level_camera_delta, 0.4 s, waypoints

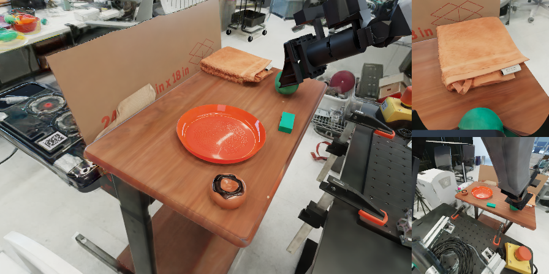R 242 316 620, -50 62 60, 77 0 64, 54. Camera 351, 4 64 76, 100 -7 0

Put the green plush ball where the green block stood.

R493500494501496501497
